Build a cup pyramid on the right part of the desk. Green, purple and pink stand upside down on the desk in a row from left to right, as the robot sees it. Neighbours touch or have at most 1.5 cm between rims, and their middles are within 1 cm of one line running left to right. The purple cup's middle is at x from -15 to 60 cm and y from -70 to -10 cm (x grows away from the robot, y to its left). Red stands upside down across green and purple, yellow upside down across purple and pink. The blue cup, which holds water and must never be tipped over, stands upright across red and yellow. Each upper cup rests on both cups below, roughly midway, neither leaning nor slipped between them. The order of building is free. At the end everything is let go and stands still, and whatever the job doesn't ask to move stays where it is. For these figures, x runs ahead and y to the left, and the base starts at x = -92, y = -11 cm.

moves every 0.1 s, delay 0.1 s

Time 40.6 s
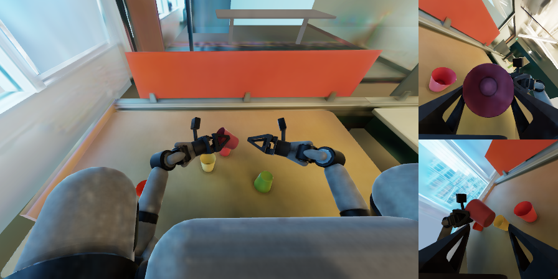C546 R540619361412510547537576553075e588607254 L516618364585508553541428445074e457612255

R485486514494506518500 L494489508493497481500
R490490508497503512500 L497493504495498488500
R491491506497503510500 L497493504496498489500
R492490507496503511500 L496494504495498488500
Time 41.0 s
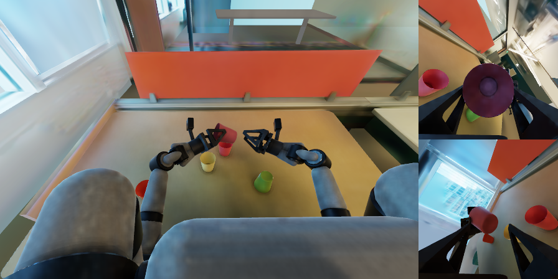C546 R535616366415496553525586545075e579611257 L514615367583494556527417451074e463613255

R492491507496503512500 L495495505495498488500
R495495505497502508500 L498496503496499492500
R495494504498503508500 L497496503496498492500
R495494503497503509500 L497496503495498490500
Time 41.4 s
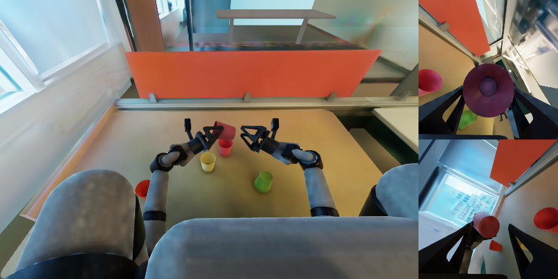C546 R532613369419488557515590540075e572612258 L513613369580486558517412456074e466614256

R495495503496503511500 L497498503494497488500
R496496503496503509500 L498499502494498491500
R497496502497503509500 L498498501494498491500
R498496501497503510500 L497497502493498491500
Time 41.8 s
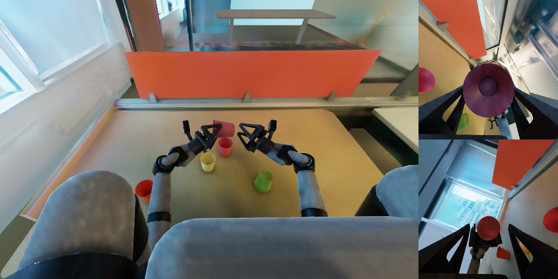C546 R530612370423481561506593536075e567614258 L512612370576480562506408462074e470615256

R500498501498502506500 L499499501495498494500
L500500500498499497500
R501499499
R501498499
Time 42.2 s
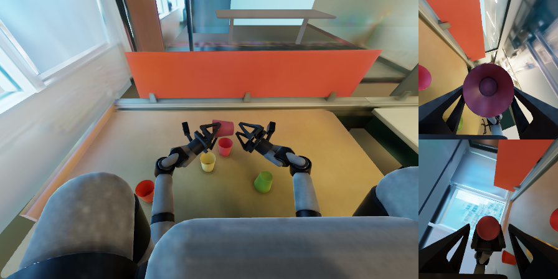C546 R529611371426478563500594533075e563614258 L511612370574478564501406467074e473615256

R501498499
hold
hold
hold
hold
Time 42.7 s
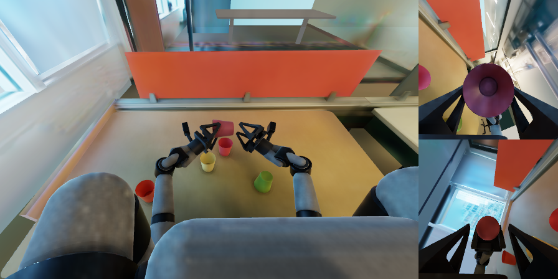C546 R530611371426478563500594533075e563614258 L511612370573478564500406467074e473615256

hold
R493499500
R486497501
R476495501
R471494501
R477496501
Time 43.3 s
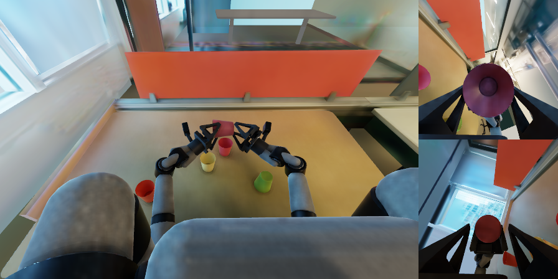C546 R524611371426478563500595533075e561615257 L511612370573478564500406467074e473615256

R487499501
R494499501500500500495
R498499501500500500495
R498498501500500500490
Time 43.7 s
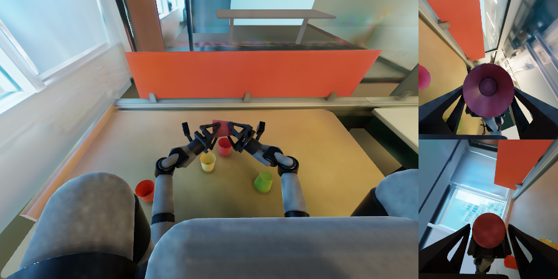C546 R519611371426478563500595533072e558615257 L511612370573478564500406467074e473615256

R498497501500500500490
R499497500500500500490
R499498500501500500490
R499499500500500500490
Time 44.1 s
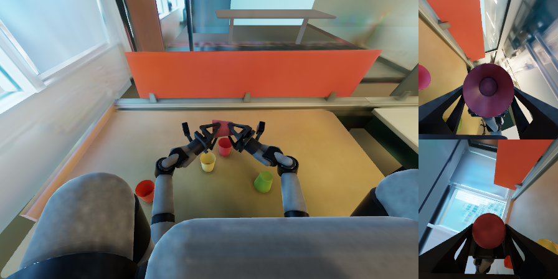C546 R519611371426478564500595532060e558615257 L511612370573478564500406467074e473615256

R499499500500500500495
R499498500500500500495
R499498500500500500495 L500499500500500500516
R499498500500500500505 L500499500500500500516
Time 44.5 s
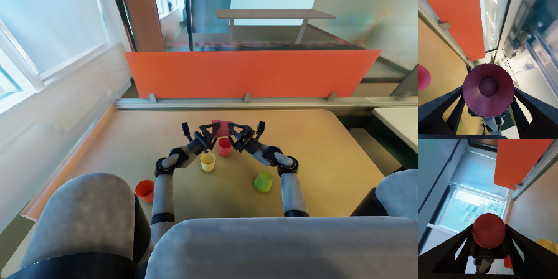C546 R519611371426478564500595532060e558615257 L511612370573478564500406467074e473615256

L500499500500500500511
hold
hold
hold
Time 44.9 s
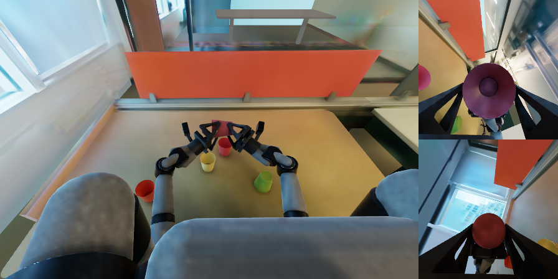C546 R518611371426478563500595532060e558615257 L511612370573478564500406467088e473615256

hold
R504499500 L493499500
R508499500 L486499500
R517500498501499496500 L479502500500501505500
R522500496502498492500 L478503500501502508500
R528499492504496486500 L484505503503503514500
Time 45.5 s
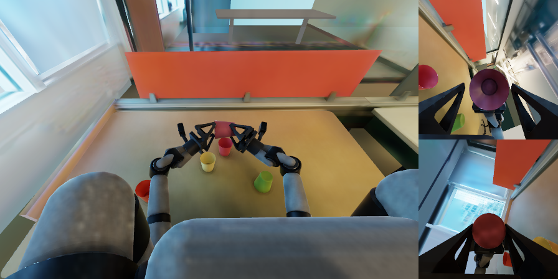C546 R522612370425481564503595532060e560615257 L505613370573480565503405468088e471615256

R528496489506495482500 L494509503503504517500
R532498486506495479500 L502514504503504520500
R532500484505494479500 L507515505503504520500
R533501483504494480500 L508514506503503519500
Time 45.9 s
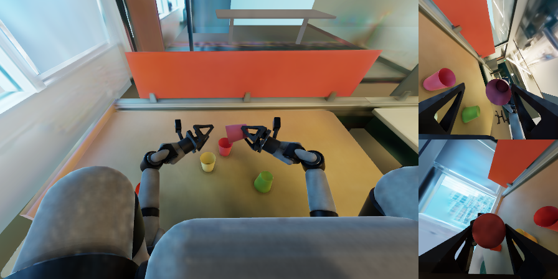C546 R534611366419495558523589539060e573613256 L503618371579496561522409465088e463613259

R533501484504495480500 L506514507504503519500
R533501484504495480500 L505516507503503520500
R533502483504494479500 L504517508503503520500
R534502482504494479500 L504516508503502520500
